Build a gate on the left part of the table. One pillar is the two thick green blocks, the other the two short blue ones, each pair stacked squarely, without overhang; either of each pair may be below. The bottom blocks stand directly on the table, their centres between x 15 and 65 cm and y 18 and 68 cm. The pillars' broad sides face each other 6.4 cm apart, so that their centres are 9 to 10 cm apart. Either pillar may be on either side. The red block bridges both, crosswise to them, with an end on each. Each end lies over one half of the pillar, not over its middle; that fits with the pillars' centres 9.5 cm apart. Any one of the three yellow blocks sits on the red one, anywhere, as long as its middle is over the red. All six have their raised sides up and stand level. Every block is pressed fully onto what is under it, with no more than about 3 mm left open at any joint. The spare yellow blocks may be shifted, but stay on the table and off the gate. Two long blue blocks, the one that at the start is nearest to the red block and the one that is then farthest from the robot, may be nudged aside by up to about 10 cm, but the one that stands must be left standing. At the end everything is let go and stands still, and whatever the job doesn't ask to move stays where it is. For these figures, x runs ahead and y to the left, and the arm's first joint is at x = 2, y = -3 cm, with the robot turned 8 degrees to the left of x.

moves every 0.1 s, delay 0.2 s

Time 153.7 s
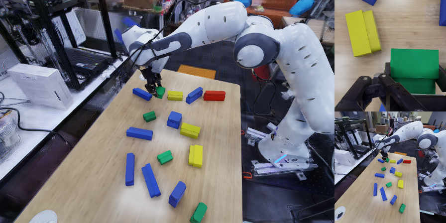C547 R499647423539592495470508405064e577549380

R521491470514497503490
R517491471515497504490
R515489467517498506490
R511490473514497505490
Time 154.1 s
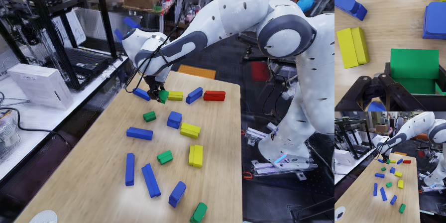C547 R503643411537593506469519407064e584536370

R510489469514497506490
R508488468514497507490
R507487465516497508490
R505489471513496507490
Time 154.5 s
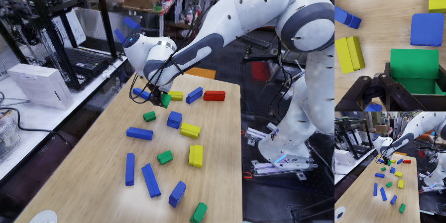C547 R506641401534593517468528410064e590528364

R504489468513496508490
R502489467513496509490
R501489463514496511490
R500491469511496509490
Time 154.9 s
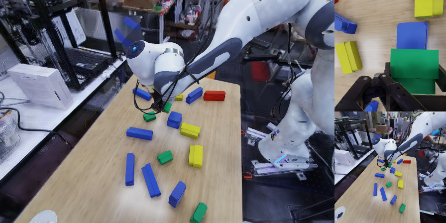C547 R508638390528592528466537414064e596524358

R499490466511496510490
R497490465511496511490
R495489461512496512490
R495491467509495510490
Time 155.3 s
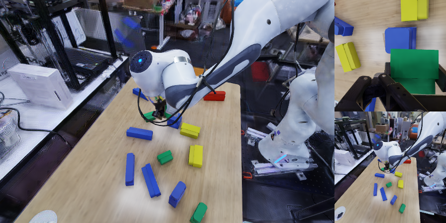C547 R508636380523591535463542417064e600521355

R495491465509495511490
R493491464509495512490
R493491459510495513490
R494492466509495511490
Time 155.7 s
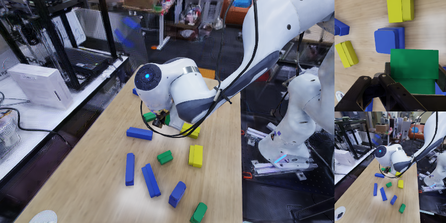C547 R508634369515589543460545420064e604519351

R495493463508495512490
R496492463508495513490
R497492458509495515490
R497492466507495512490
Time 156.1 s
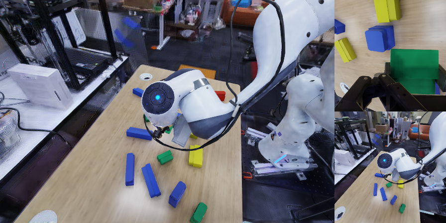C547 R508633356506586550455547424064e606518348

R499493463507494513490
R500493462507494514490
R502493457507494517490
R502493464506495514490
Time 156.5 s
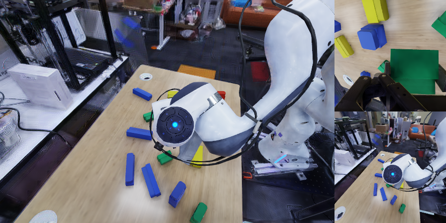C547 R508632345496583556451547427064e609517345

R504494462505494514490
R505493462505494515490
R507493458506494517490
R506493467505494514490
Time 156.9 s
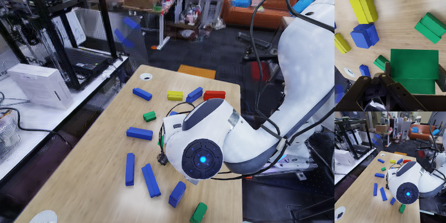C547 R510632335486579559447544428064e610517342

R510494465504494515490
R512493465504494516490
R515493461504494518490
R512493469504494514490
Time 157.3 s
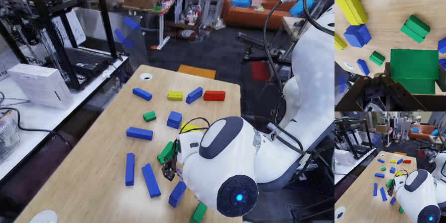C547 R514632323473574561442538428064e613517339

R515493468503493515490
R515493467503493517490
R518494463502493519490
R522495458501492520490
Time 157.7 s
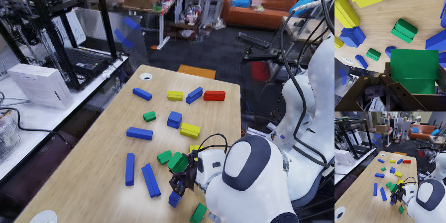C547 R519632314462569562439532428064e615516337

R524495456501491521490
R523495458500491520490
R523498459499491520490
R523500458498491520490
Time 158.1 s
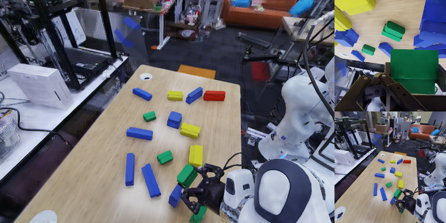C547 R527633302448560560437520425064e618516334

R519501463499491518490
R517509465499492516490
R514517466499492515490
R507516473499493511490
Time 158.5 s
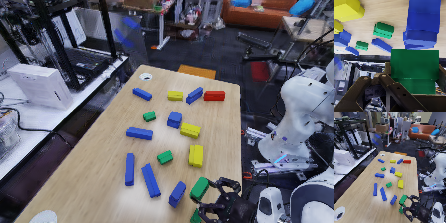C547 R535632293435551556438507422064e620517331

R503523479500494508490
R499524483500495505490
R497524485500495504490
R496522485501495503490
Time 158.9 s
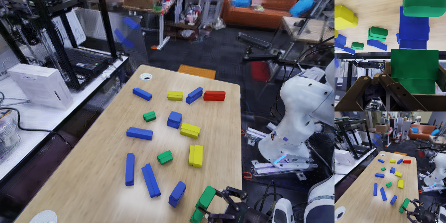C547 R538637289430547554439501421064e618519327

R496520484501495503490
R495516483500495503490
R494514483500495503490
R494512483500496502490
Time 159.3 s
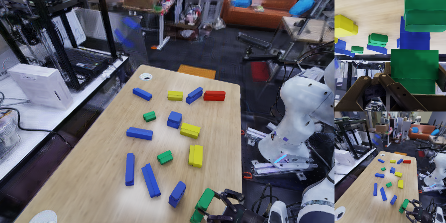C547 R539644290430546554439501421064e615521324

R494512484500496502490
R494512484500496502490
R494511484500495502490
R494509485500495502490
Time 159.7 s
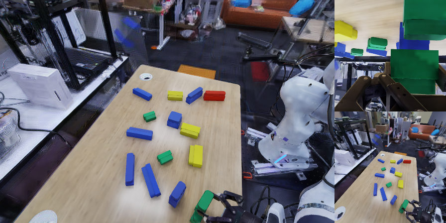C547 R539646289430546554439501421064e614522322

R494506485500495502490
R493504485500496502490
R493504485500496502490
R493504485500496502490
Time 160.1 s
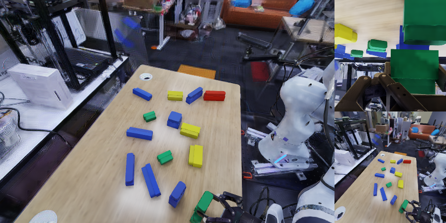C547 R539648289430546554439501421064e613523321

R495504487500496502490
R498504491
R499502496
hold
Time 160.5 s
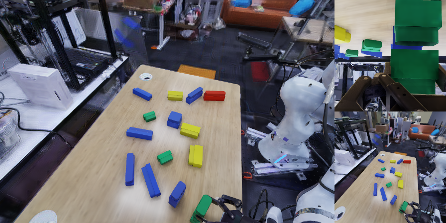C547 R537649286427545552442500418064e612524320

R500498501
R500497501
R500498501
R500498501
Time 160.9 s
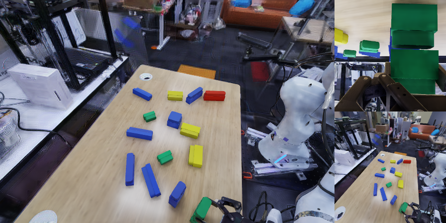C547 R537649285427544551442499418064e611525319

R500498501
R500498501
R500498501
R500498501
R500498501
R500498501
R500498501
R500498501
R501498501
R501498501
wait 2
R501500502
R502501502
R502501502
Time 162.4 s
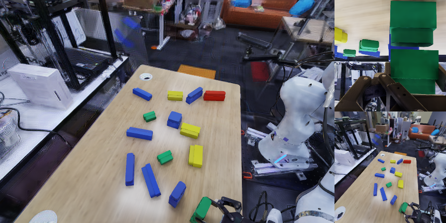C547 R537648285426544551442499418064e612525319

R501502501
R500503501
R500505500
R500507500
R499508499
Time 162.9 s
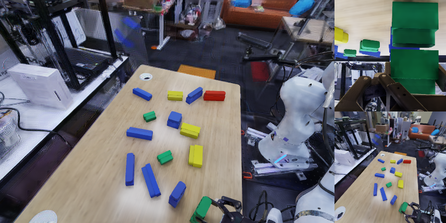C547 R537649286426544551443500418064e612525319

R499510499
R499511498
R498513498
R498514498
R498516497
R499517497
R499518497
R499519496
